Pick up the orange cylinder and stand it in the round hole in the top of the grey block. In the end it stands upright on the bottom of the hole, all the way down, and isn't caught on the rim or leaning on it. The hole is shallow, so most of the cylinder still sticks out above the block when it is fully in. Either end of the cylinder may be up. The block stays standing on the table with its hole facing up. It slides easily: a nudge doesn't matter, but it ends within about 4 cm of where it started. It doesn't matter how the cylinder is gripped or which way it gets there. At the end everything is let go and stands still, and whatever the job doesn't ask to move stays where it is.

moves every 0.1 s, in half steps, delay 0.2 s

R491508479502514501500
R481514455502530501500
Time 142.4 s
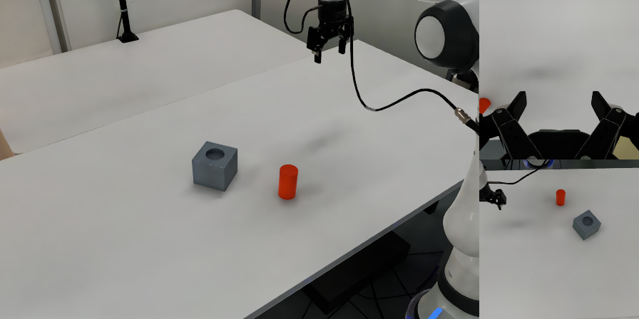C539 R562646544508600496582496557090e599576435

R472522430504538501500
R466524412503538503500
R468522400505536504500
R481514420505526504500
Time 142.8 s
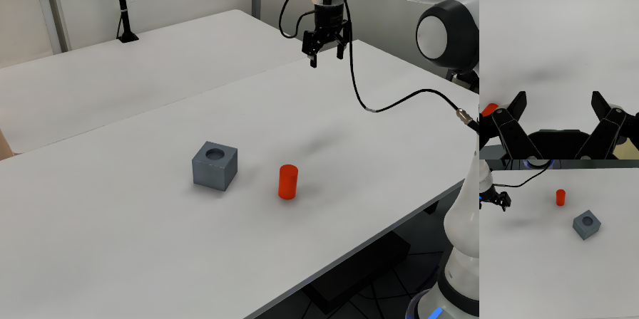C539 R559649540508600495588496547090e599575433

R483514419505526504500
R482516414505528504500
R478522407506532502500
R483518420506524502500
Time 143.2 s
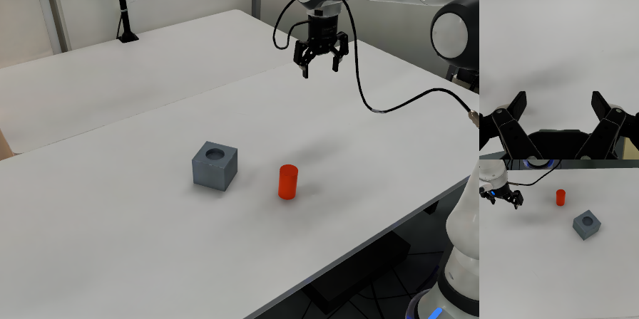C539 R554652529506600495594496534090e601571426

R483518419506526502500
R484518417506528502500
R480522409506532502500
R486516423506524502500
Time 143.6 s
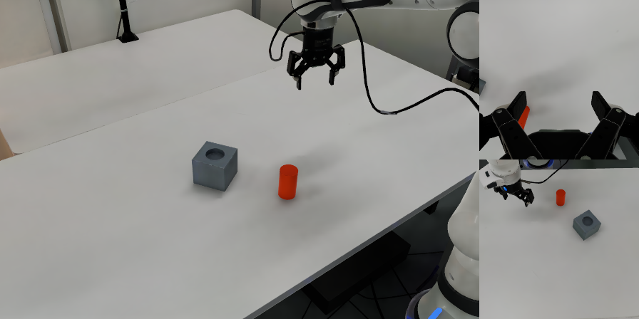C539 R549656518505600494598497521090e604568419

R485516421508526502500
R483518419508528502500
R479522411508532500500
R486516425506524500500
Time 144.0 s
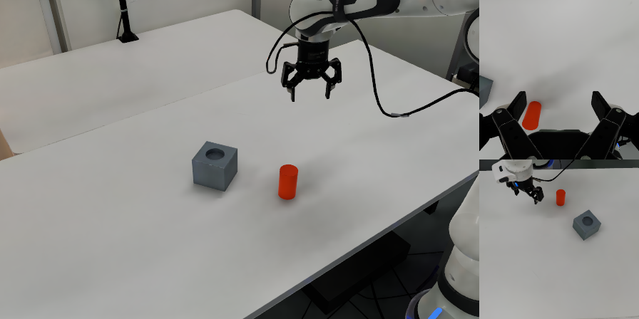C539 R545659508504600494600497508090e607566413

R486518425506526502500
R486518423508528502500
R482522416508532502500
R487518428506524502500
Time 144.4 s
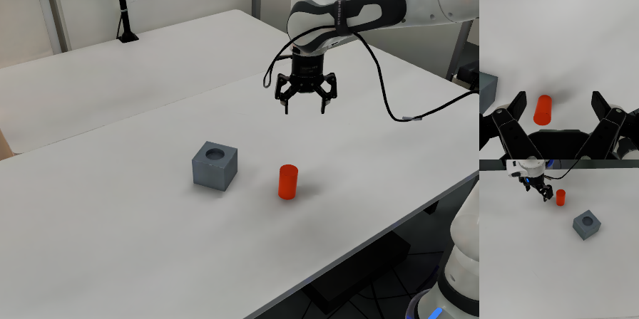C539 R540663497503600495600496495090e609565408

R484520425506526502500
R484524425505528504500
R478528417505532504500
R484522431505526504500
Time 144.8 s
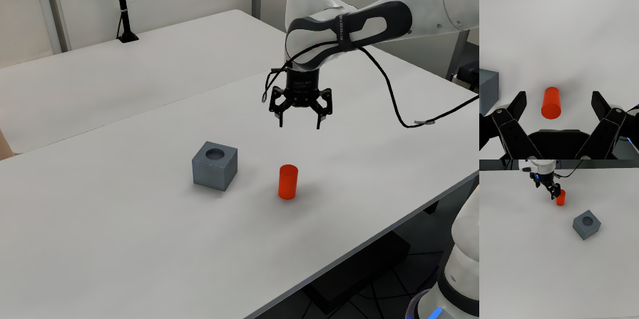C539 R536667486503600496598496483090e611564404

R485524434505526505500
R488526440505526505500
R488526445505526505500
R489524449503524505500
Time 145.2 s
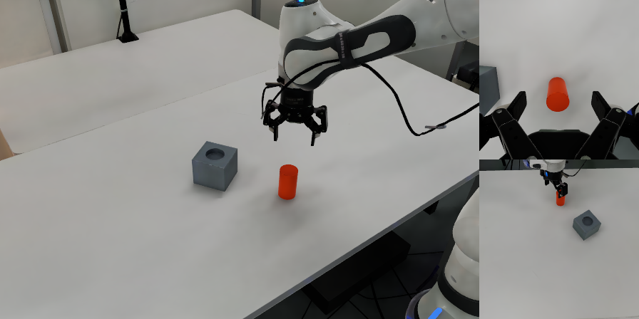C539 R532671477503600498596496471090e612564401

R490518456503522505500
R495510467502516507500
R497508474502518507500
R500508479502518507500
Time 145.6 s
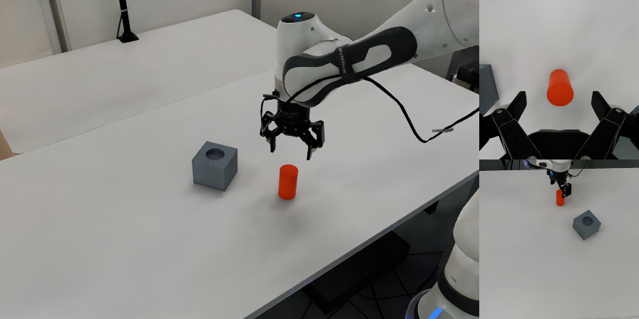C539 R530676471503600499592497462090e613564399

R499510481503520505500
R499512481501520504500
R499512481501520504500
R499512483501520504500
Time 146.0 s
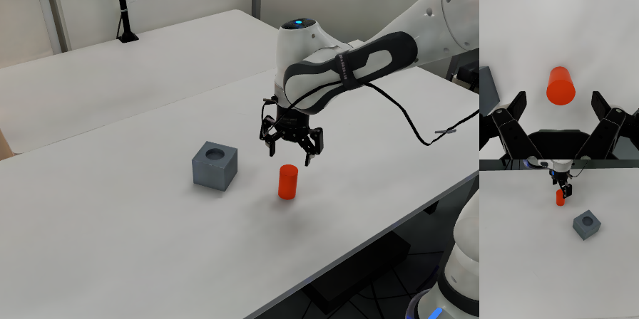C539 R530678469502600499589498455090e613564399

R499508487501516504500
R499504489501512504500
R500500492501508504500
R500498494501506504500
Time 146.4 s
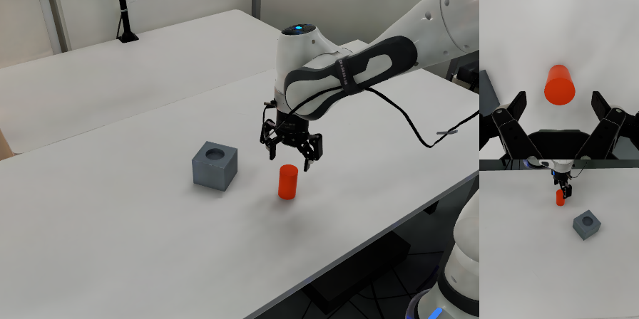C539 R530680467502600499586498449090e613564399

R500496494501504504500
R500496494501504504500
R502496494
R504496495
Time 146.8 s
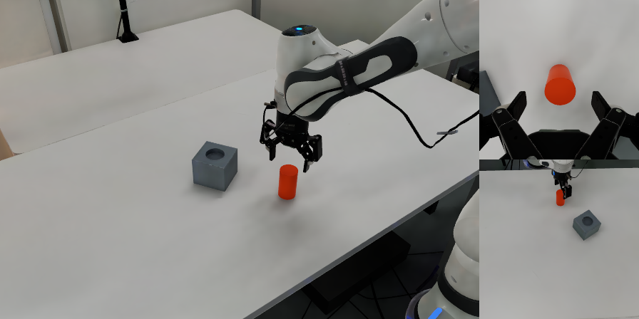C539 R529681467501600499585499448090e613564399

R505496497
R504496499
hold
hold
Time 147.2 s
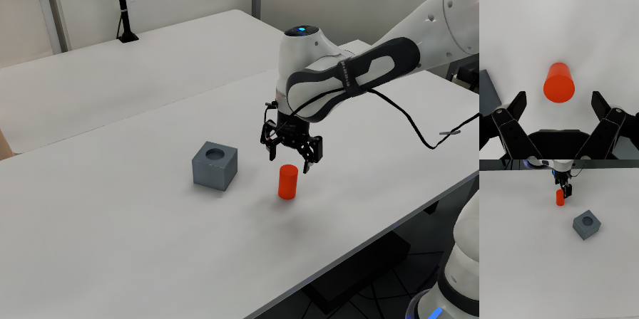C539 R529680466500600500585500447090e613564398

hold
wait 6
R498522501
R497544503
R497560503
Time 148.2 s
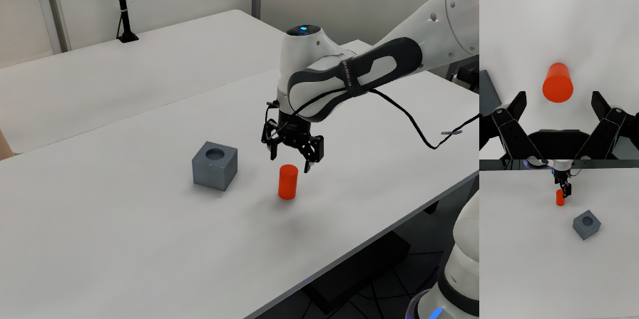C539 R530680466500600500584500446090e614564397

R498568506
R498550506499500498460
R496530505501500498460
R496512505501500498460
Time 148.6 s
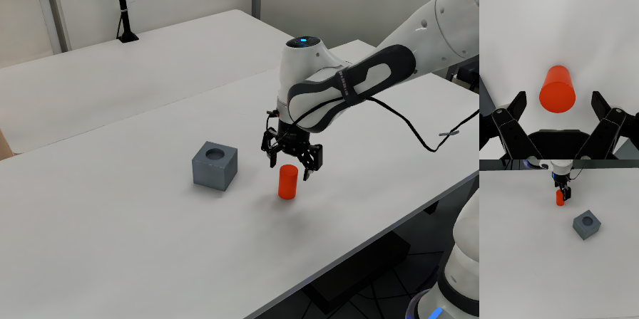C539 R530687466499600500584501446089e612564399

R496504505501500498460
R499502504501500498460
R498502506501500498460
R499502504501500498460
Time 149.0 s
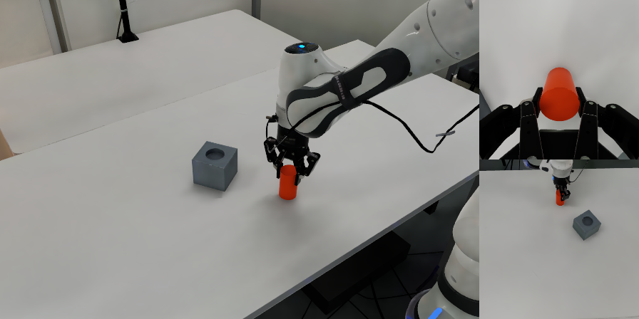C539 R530689466499600499584500446048e610564401

R499502504501500498460
R499502504501500498460
R499502504
R499502504
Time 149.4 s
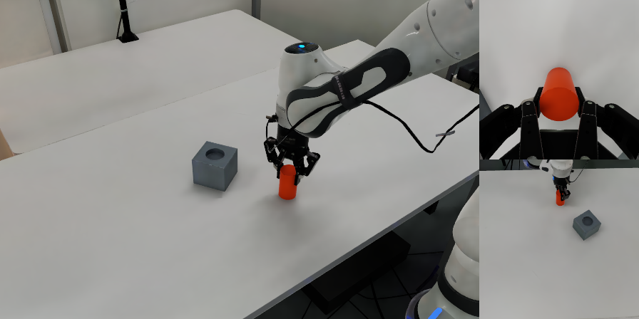C539 R530689466500600499584500446047e610564401

R499502504
hold
R499476502
R500450500
R496404501
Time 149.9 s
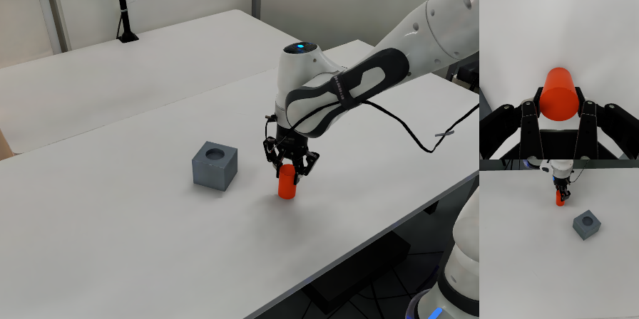C539 R529689467500600500584500446047e610564401

R493364502
R476340506
R458334509497500497490
R443366511495500495490
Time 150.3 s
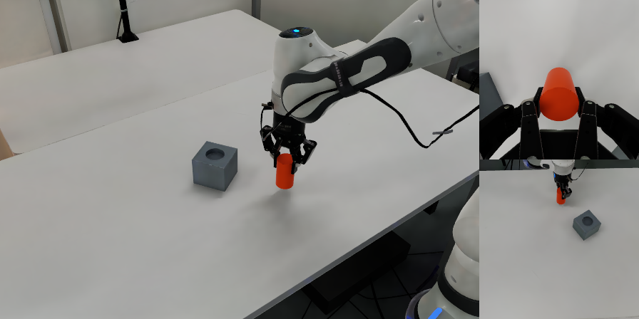C539 R527679469501600500584499446047e611564400

R430402514495500495490
R422434520494498492490
R437462516493498494490
R430478520491498493490
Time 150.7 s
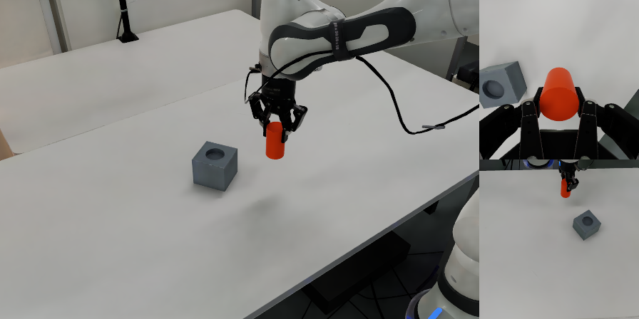C539 R519659471501600500584499446047e611564400

R423484522491500493490
R412484525494500492490
R424484518493498494490
R420488517493498494490
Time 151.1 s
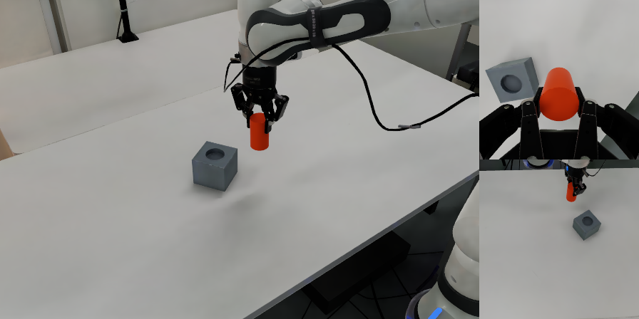C539 R509656475503600498584496446047e603566407

R416490518493498494490
R407490522494498492490
R423490516495498495490
R429506516495498495490
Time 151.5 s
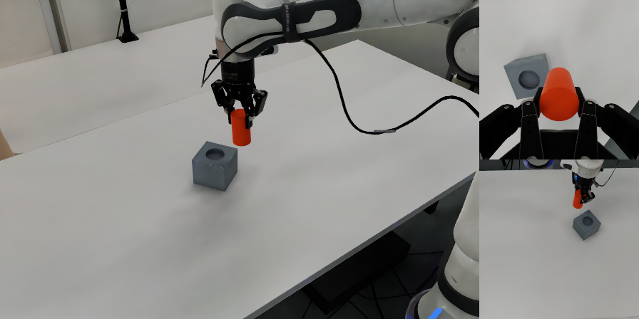C539 R498656479506600497584493446047e593570416

R440518512
R448522508
R453520504
R461514499
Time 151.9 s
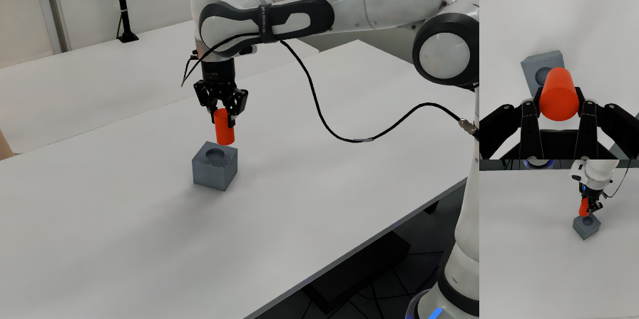C539 R488659483507600496584492446047e585576423

R474502495
R484500491
R493500490
R496502486
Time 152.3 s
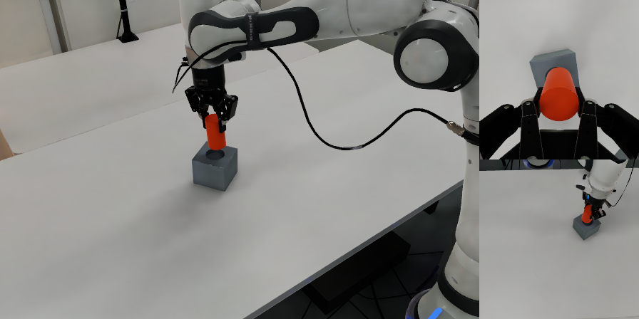C539 R483664485508600495584491446047e580580426

R496504486
R496506486
R495508488
R495504488
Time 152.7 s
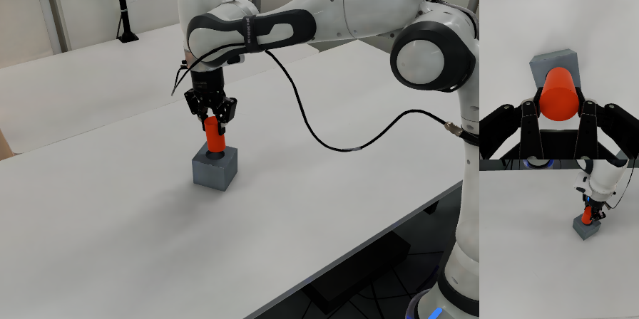C539 R483666485508599494584490446047e579581427

R495500488
R495496488
R493492490
R493492490
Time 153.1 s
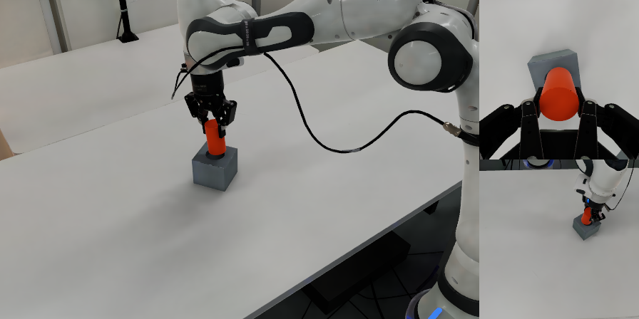C539 R483668484509599494583489446046e578581427

R493492490
R496492491
R500492494
R503494497
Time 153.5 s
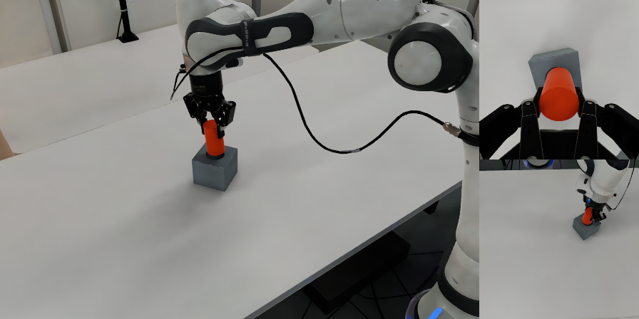C539 R482668484509599494584489447046e578581427

R506494500
R506496500
R507498498
R505500495
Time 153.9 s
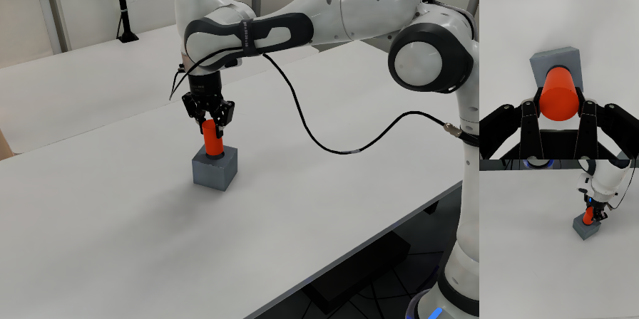C539 R482667483509599495584490447046e578581427

R504502493
R502502494
R501502496
hold
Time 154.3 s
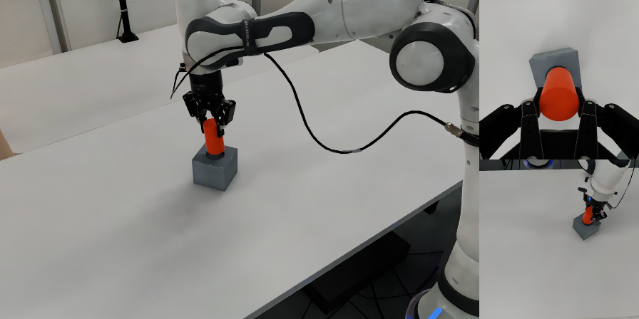C539 R482666483509599495584490447046e579581426

hold
hold
hold
R499502498
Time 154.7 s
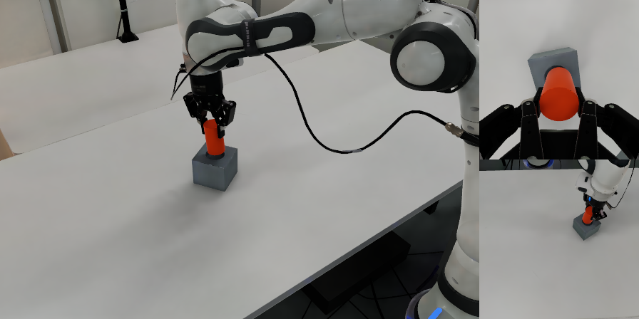C539 R483667483509599495584490447046e579580426

R499506496
R501510496
R501512498
R501512498
R500512500
R500512500
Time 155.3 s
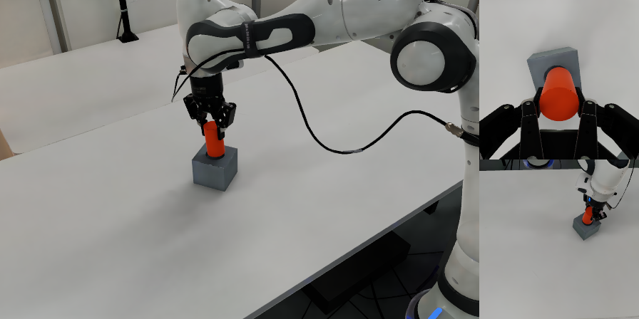C539 R483668483509599495584490447046e579580426

R498510499
R498510499
R496508501
R494508500
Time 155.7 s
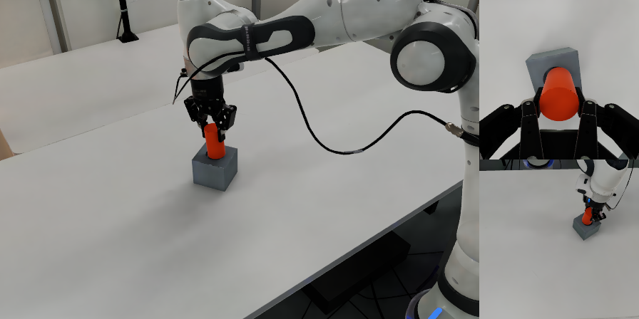C539 R483670483509599495584490447046e579580426

R493508502
R493510502
R493512502
R493512502
R493512502
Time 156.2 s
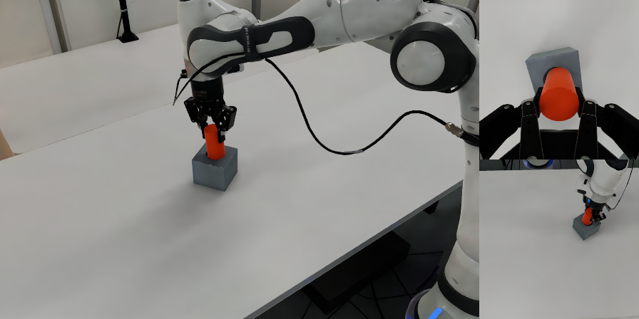C539 R483670483508600495584490447046e579580426

R493512502
R493512502
R493512502
R495510503
R496508501
R496502501
R496496501
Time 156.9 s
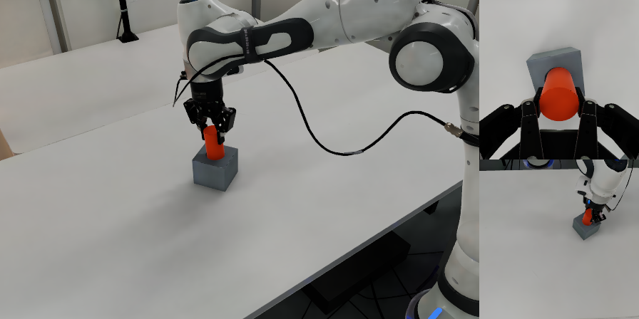C539 R482672483508599495584490447046e578581426

R496490501
R497490503
R497492503
R499494502
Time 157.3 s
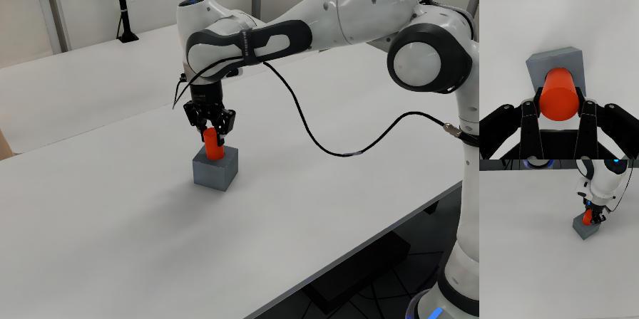C539 R482673483509599494584490447046e578581427

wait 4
R507500498501500502490
R510502494
R512504495502500507490
R514506494504500509490
R515510492505500512490
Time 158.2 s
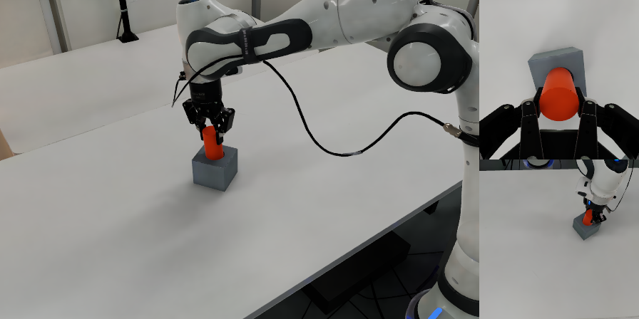C539 R482672483508600495584491447046e578581427

R517510492507500512490
R517508492506500510490
R519506493506500510490
R519504493504498507540
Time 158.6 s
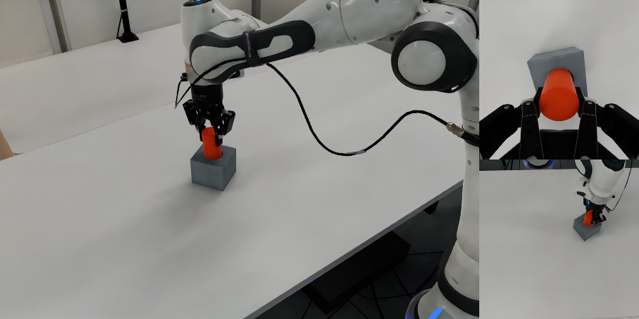C539 R481673483504600497584495446046e579580426

R517504492503498505540
R517502492501498504540
R517502492501498502535
R517482492501498502522
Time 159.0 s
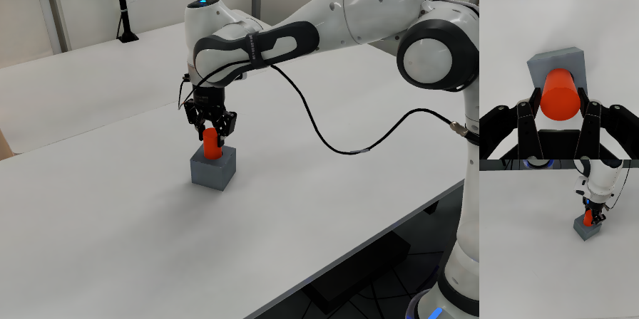C539 R481673483502600498584498446061e581578424

R515464492500498500509
R508434492
R507412491
R507410491
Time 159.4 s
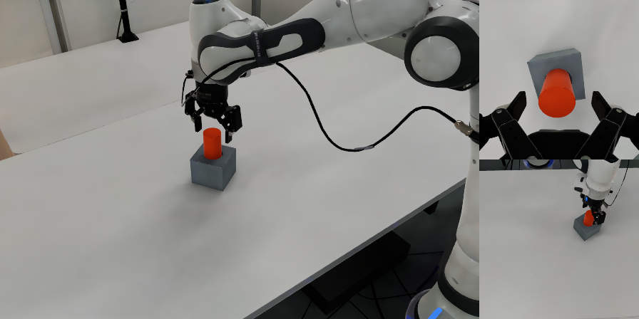C539 R482670483499600500584500446090e583577423

R504414493
R502446494
R499476496495500496500
R497496497495500495500
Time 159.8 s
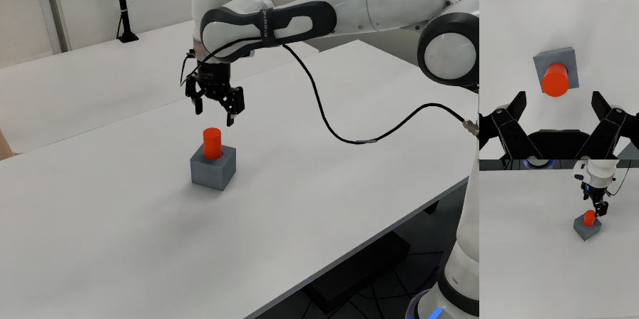C539 R483656483498600501584502446090e586574420

R497506497495500495500
R499506498495500495500
R497506497495500495500
R494504500495500495500
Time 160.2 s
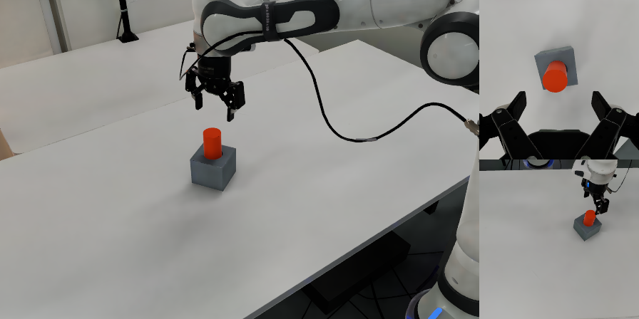C539 R484654483498600500584502446090e587574420

R491504502
R491502504
R495502505
hold
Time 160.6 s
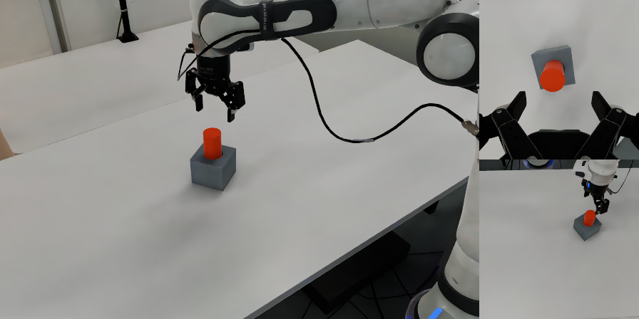C539 R484655482500600498585499447090e586574421

hold
hold
hold
hold
